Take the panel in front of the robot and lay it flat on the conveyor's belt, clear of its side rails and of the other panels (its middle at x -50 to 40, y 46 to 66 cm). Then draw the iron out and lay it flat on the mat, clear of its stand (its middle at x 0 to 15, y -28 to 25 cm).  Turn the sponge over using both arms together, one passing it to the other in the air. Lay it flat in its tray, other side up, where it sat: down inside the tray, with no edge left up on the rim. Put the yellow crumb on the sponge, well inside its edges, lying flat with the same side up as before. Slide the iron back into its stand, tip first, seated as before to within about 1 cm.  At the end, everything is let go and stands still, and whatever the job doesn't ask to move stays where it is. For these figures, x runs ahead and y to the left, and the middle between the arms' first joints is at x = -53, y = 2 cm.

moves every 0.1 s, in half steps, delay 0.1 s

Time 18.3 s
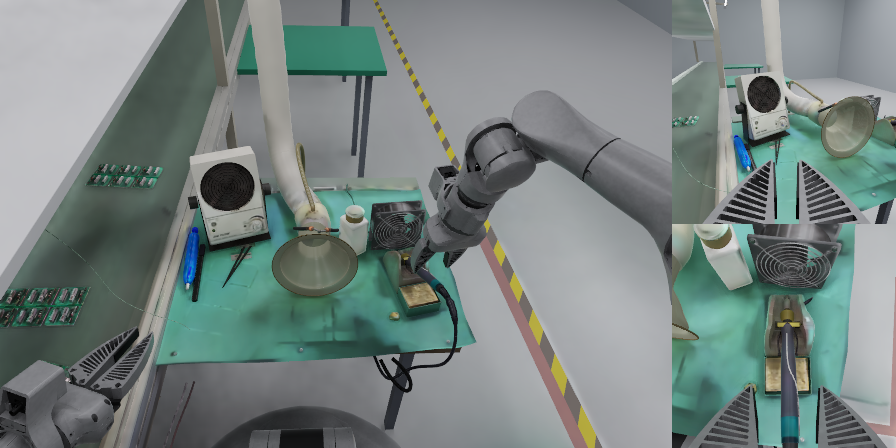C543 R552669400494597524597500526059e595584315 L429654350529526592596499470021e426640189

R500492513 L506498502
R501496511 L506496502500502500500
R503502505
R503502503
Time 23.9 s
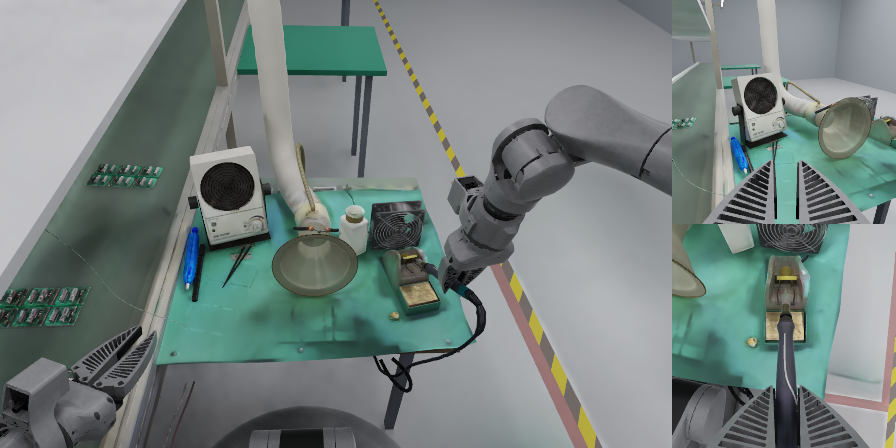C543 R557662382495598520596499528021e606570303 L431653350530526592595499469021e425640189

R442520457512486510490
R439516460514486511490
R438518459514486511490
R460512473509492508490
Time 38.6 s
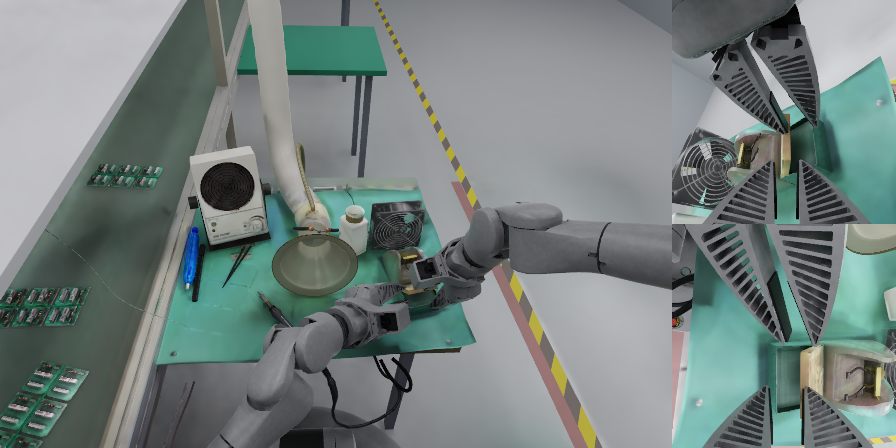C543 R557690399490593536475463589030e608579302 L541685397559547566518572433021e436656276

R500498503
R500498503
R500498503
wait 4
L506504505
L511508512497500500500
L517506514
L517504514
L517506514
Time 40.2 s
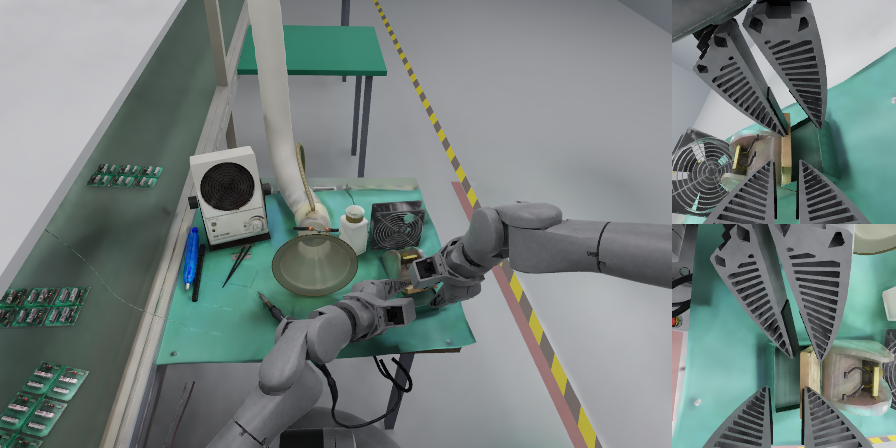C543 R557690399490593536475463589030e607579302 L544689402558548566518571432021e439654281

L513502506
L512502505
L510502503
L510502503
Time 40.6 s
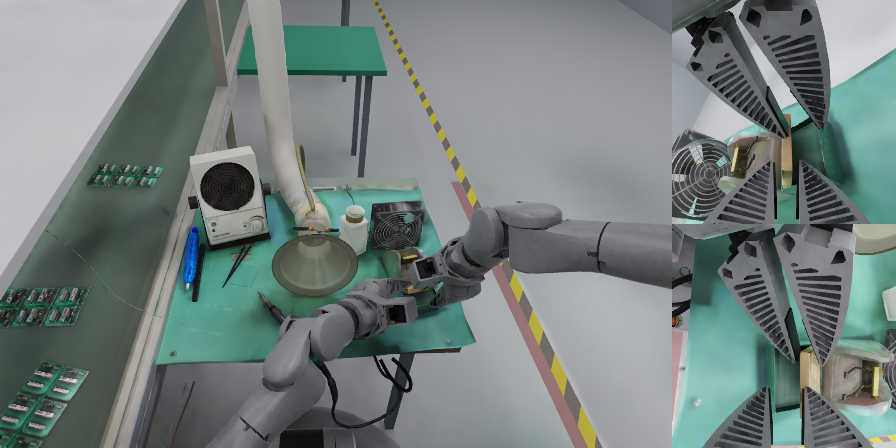C543 R557690399490593536475463589030e607579302 L545690403558548566518571432021e440653283

L512502505
L512500502
L508498499498500499486
L505498497498500499486
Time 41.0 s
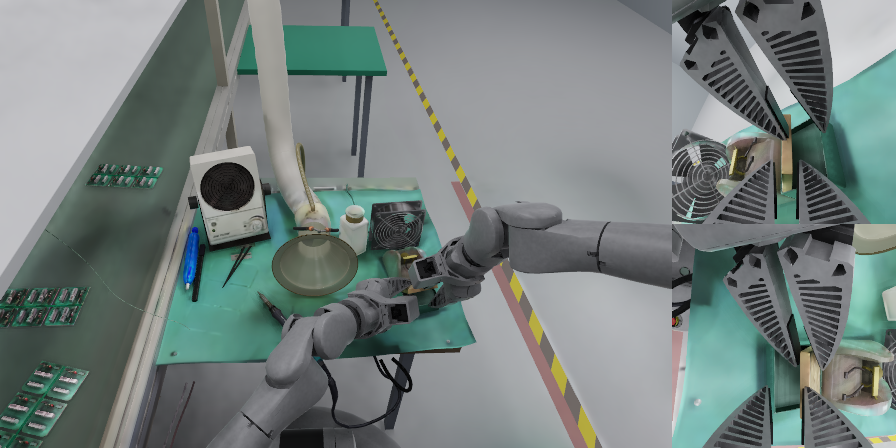C543 R557690399490593536475463589030e607579302 L546690404558548566518571432016e441652283

L503500497
hold
hold
hold
hold
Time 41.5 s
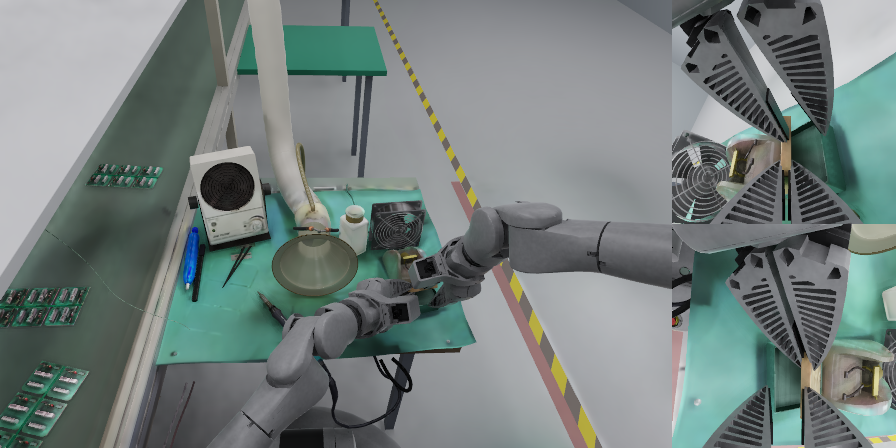C543 R557690399490593536475463589030e608579302 L547690404558548566518571432004e441652284

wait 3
R504492493
R506486487
R514484483
R519484487
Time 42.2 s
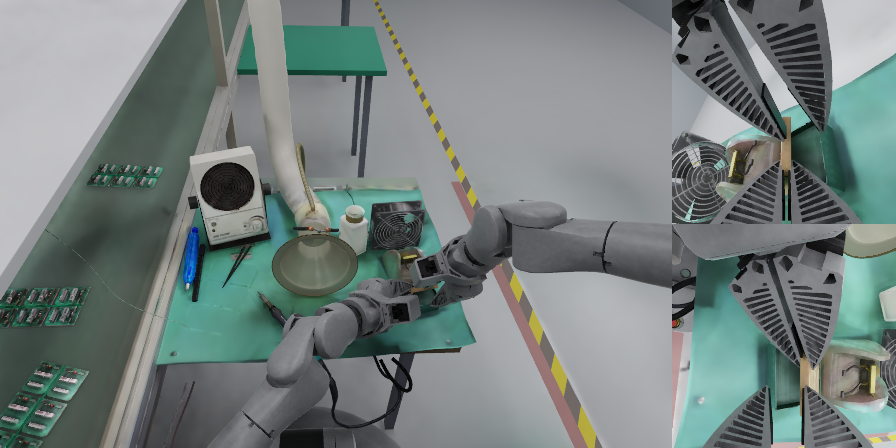C543 R557687398490593536476462589030e609578301 L547690404558548565518571432004e441652283

R519486490 L502494494
R519486490 L504486485
R519486490 L503482484
R519486490 L501482486
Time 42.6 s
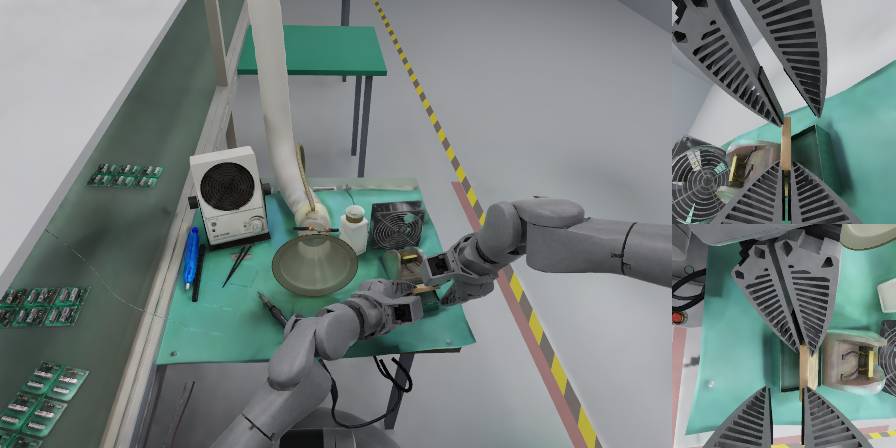C543 R561684396490593536476462590030e611578297 L548688402559548565518571431004e442653283

R515484489500496503500 L499482486
R512482489 L496482486
R507480488502498507509 L492482488
R502478488502498510509 L488482490
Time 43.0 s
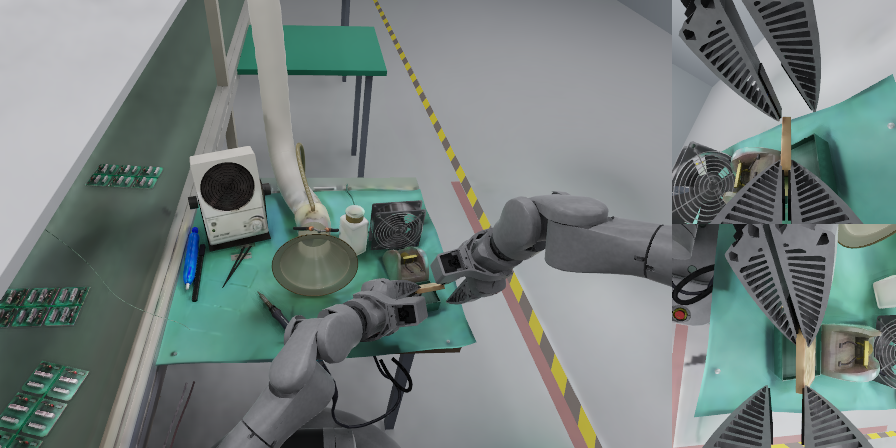C543 R564680395488592537476461589031e613578292 L549684398559548565518570431004e442654281

R495480488501496514514 L484482492500498497500e483504496
R490480490503496515510 L484482492497498495500e482504493
R492482491503498515513 L478484495493498489500
R490482490503498515510 L478484495488498483500
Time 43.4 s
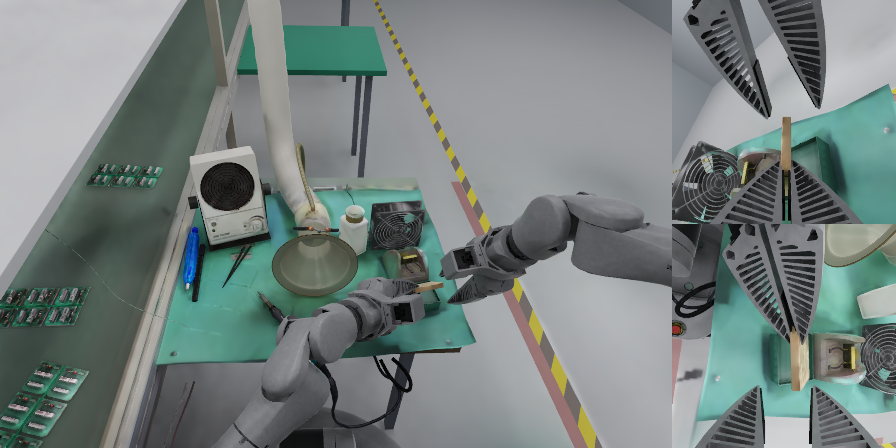C543 R562676394479590538479457588048e616580286 L546680396560547564521568430004e439655279

R486482489501498514514 L478488495487498479500
R486480489501498514510e506500477 L479486493486498476500
R485480490502498517513e506500477 L479486493486496476500
R484470500504498517509 L481486495486496476500
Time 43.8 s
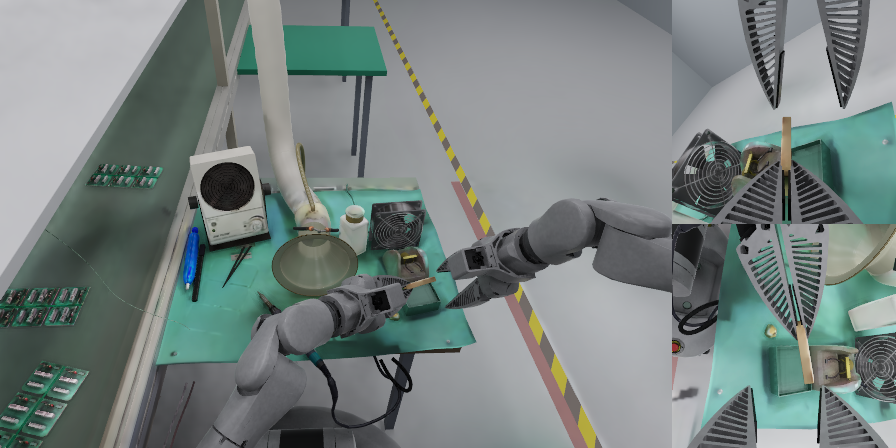C543 R560673391469587539482455587065e618582281 L542677395566543561533557424004e437656275

R483476496504498517511 L482486493485498474500
R482482490502498517508 L481486495485498474500
R481484492502498517510 L481486495486498473500
R481484492503498515507 L481484495486498473500
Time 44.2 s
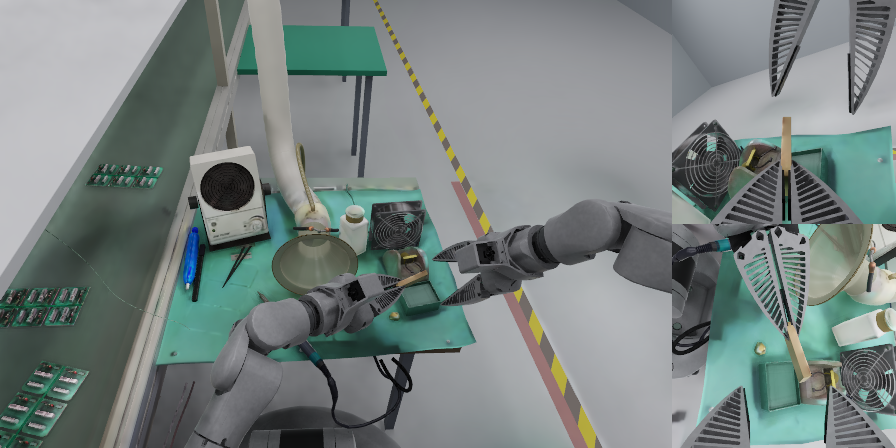C543 R556668391459582541487451586078e619584277 L538674394573537558544540420004e437658271

R479484493503498515508e503498487 L481486495485498474500
R478482495503498515505e502494488 L481486495485498474500
R478470505506496515506 L481486495485498474500
R476476501506496515500 L481488495485496474500e490504487
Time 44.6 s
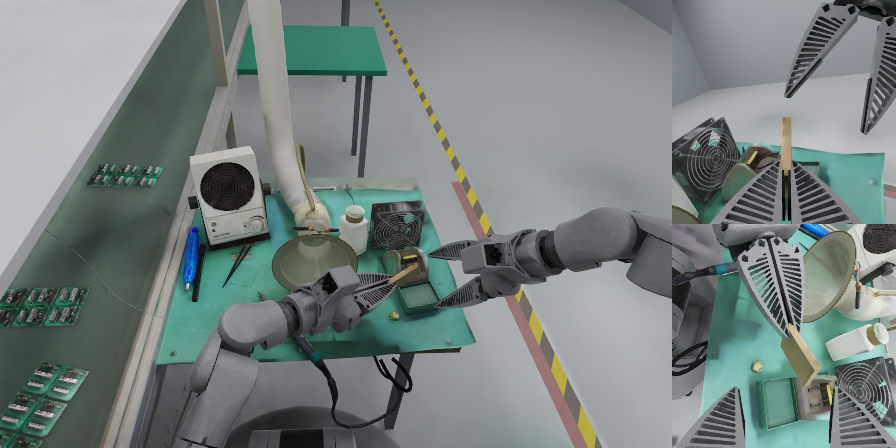C543 R552664390450576541491448585087e619584274 L534671393578529555551522417004e437659267

R478490492501498514505 L481488495485496474500e489504488
R475494490500498516500 L470494501485496477500
R476494491501498514500 L474492500484496476500
R478494492501498514500e501492498 L480492496484496476500
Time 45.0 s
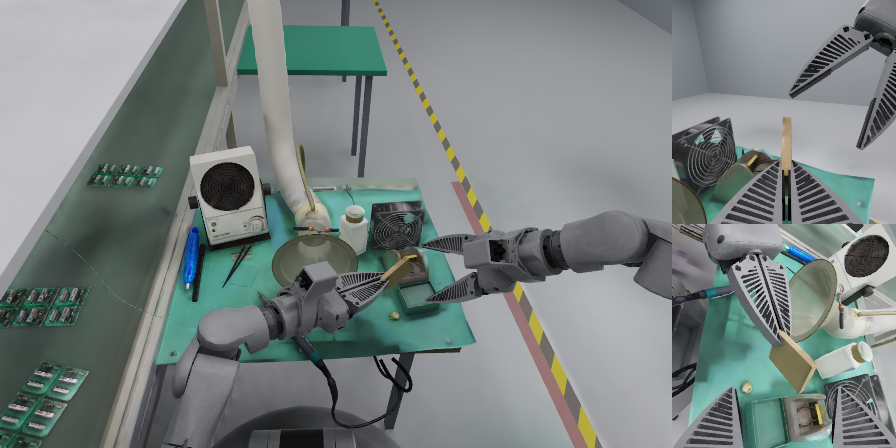C543 R548661390442570543496445584092e619585273 L530667392582519554555503416004e436660264

R475492492501498514500e502488501 L481492495482498475500
R475478502505496512500 L479490493483498473500e490502490
R472484500504496514500 L480490496485496474500e486502489
R475496492500498513500 L470500501482496478500
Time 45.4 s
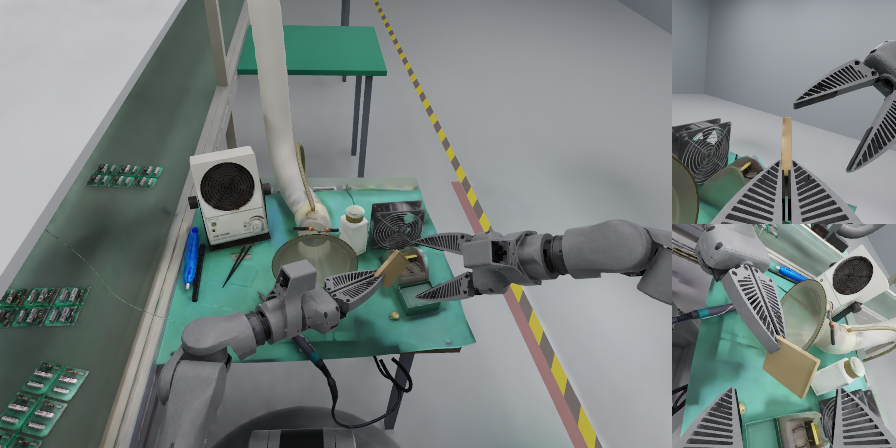C543 R543658390435563543500444583092e620584273 L527663390584509553554482418004e437661261

R475496492501498511500 L473496498484496476500
R473492496503498513500 L478490495485496474500
R474492494501498514500 L481492495482498475500
R474494494501496514500 L480492496482498475500e490502490
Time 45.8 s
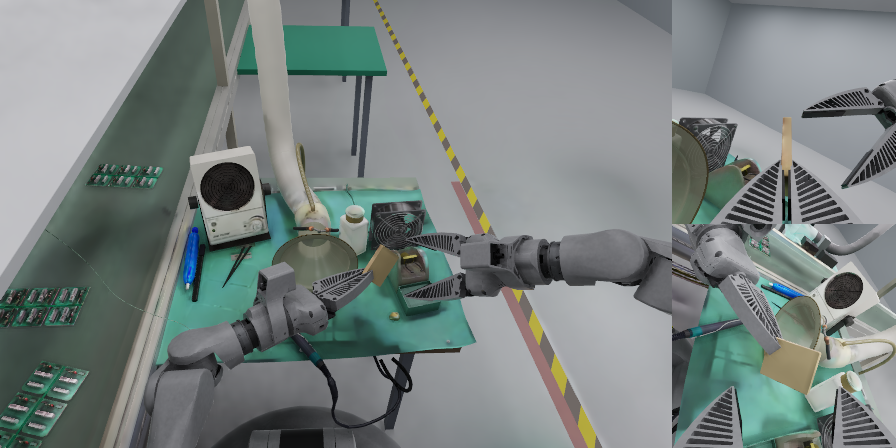C543 R538656389430556544505443582092e619585274 L522661390583500555551463422004e437661258

R474494494503496513500e498490512 L480490496483498473500e486502489
R472496493501498511500 L473500498482496478500
R472492493501498511500 L474498500482496478500
R472492493501496514500 L478492498482496475500
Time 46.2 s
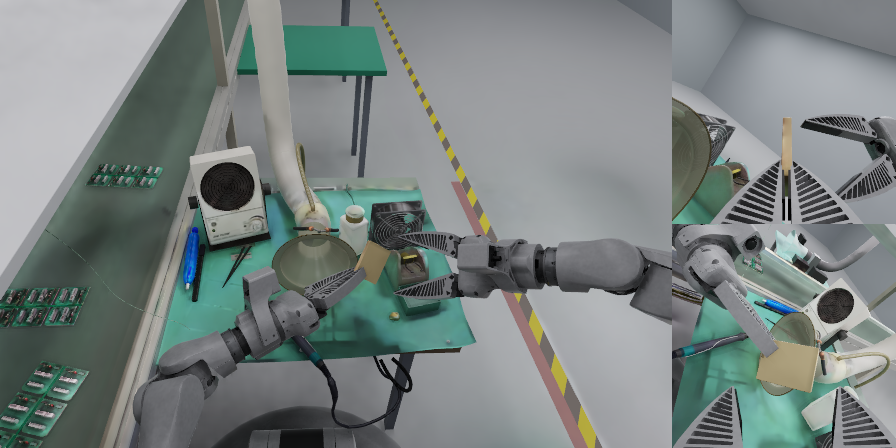C543 R533654389425549544509442581092e619584276 L518658389582491557543445428004e437662256

R475494492503496513500 L481492498484496476500e493502486
R479500491501498508500 L485494496488498480500e485502487
R482498493501498508500 L483508499489498488500
R487496494501498506500 L489508501492498494500
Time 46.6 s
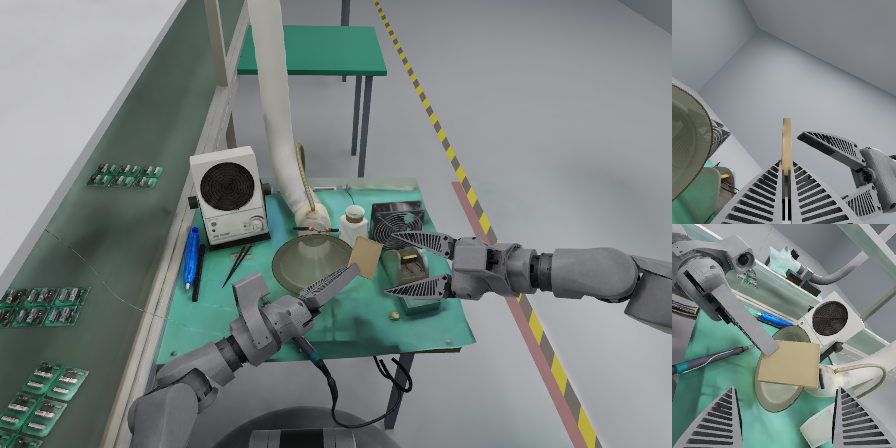C543 R529653389421543544513442580092e619585277 L514654388579483559534432435004e437662254

R489500494499498504500 L492502501494498495500
R488498495501498506500e497492510 L489498501494498492500e484500494
R487498494501498506500 L489498501493498489500e481500495
R488500493499498504500 L487508503494498492500
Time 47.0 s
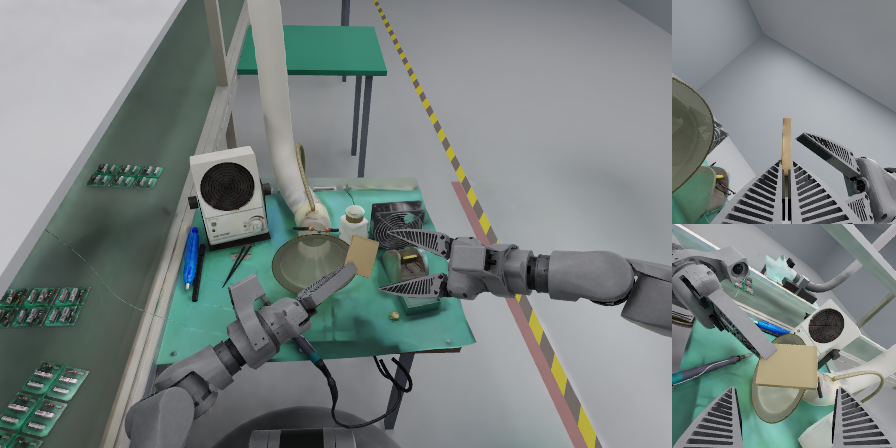C543 R527652389419539543514442580092e618584279 L513653387577480560530427438004e437662252

R488496495501498506500 L487504503494498492500
R492500494 L489504504495498496500
R495502496 L495506503
R497500497 L497504503
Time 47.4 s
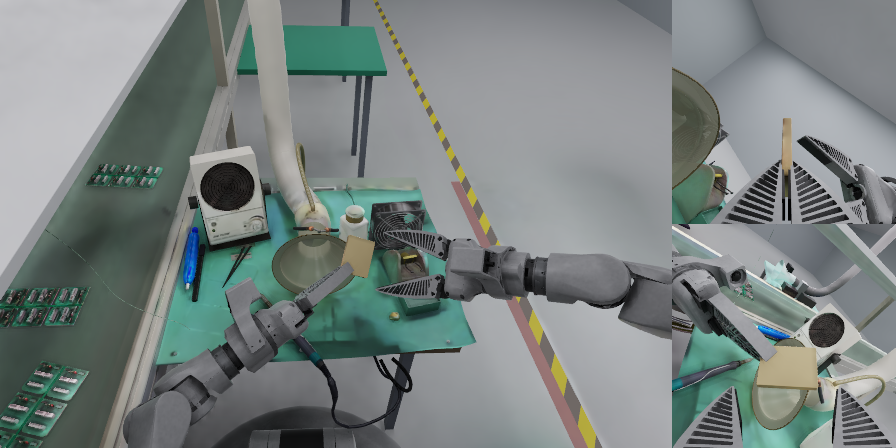C543 R526652389418538543515442580092e618584280 L512653387576479561527424440004e436662252

R497498497 L497504503
R495498496 L497504503e490500500
R495498496 L497504503
R497498497 L497504503
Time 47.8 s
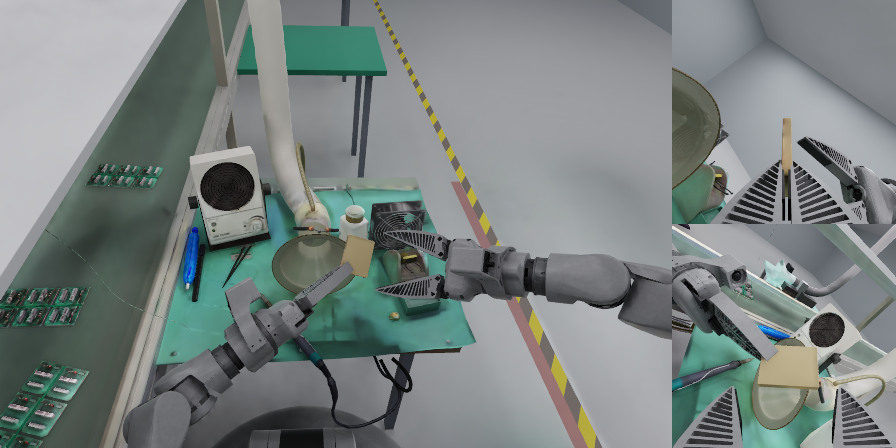C543 R526652389418538543515442580092e618584280 L511653388576479561527424441004e435662252

R497500497 L499500502
hold
hold
hold
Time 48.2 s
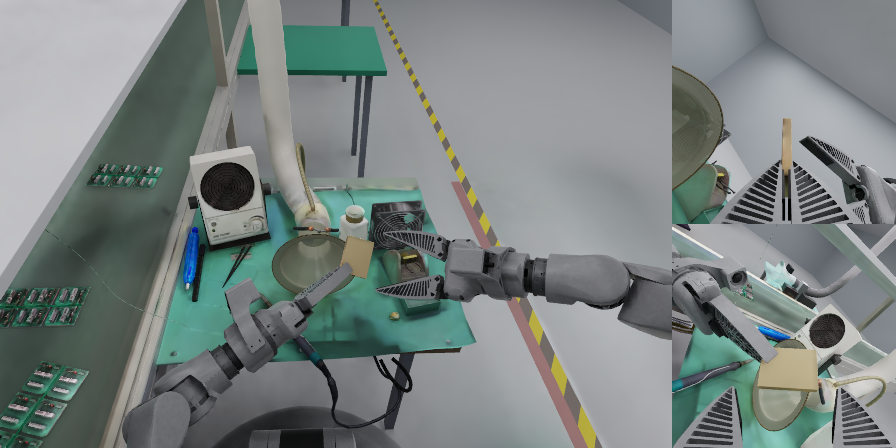C543 R525652388418537543515442580092e618584280 L511654388576479562527424441004e435662252

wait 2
R486504507499506502500
R477508512497510500500
R477516512496508499500
R487514510498506499500
R489514507
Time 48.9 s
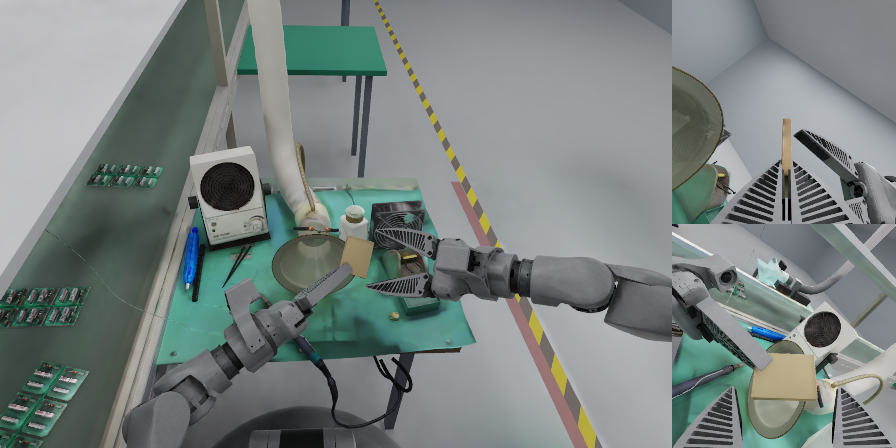C543 R521652391419537547520443580092e618584281 L511654388576479562527424441004e435662252

R491512505
R491512505498502499500
R493512505
R493510505
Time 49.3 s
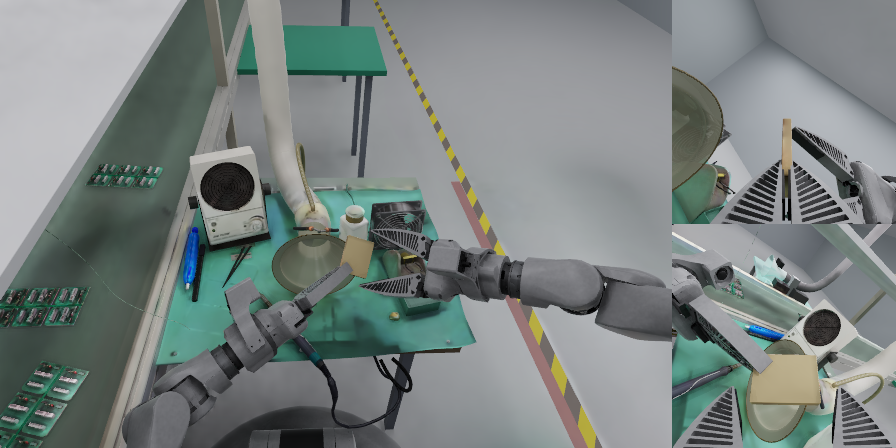C543 R519653392420537548521443579092e617583283 L511654388576479562527424441004e435662252

R494508508
R494510508
R501510506
R505508504498502499468
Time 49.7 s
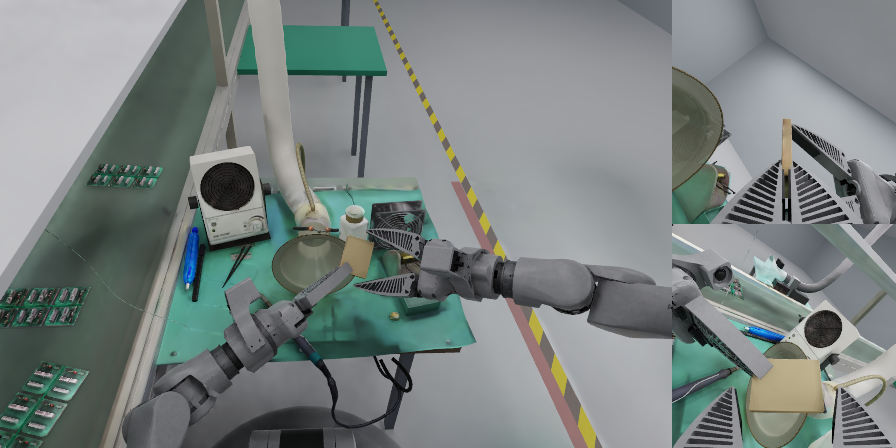C543 R517654392420537547521443580092e617583285 L511654388576479562527424441004e435662252

R506504505498504499468
R506504505498502499486
R506504502
R506504502
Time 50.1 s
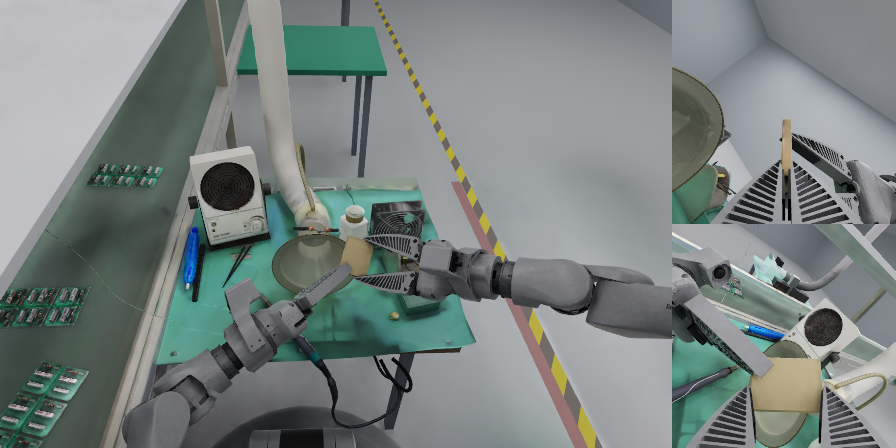C543 R517654393420537548521444580065e617583285 L511654388576479562527424441004e435662252

R505504504
R503504503498502499506
R504502501
hold
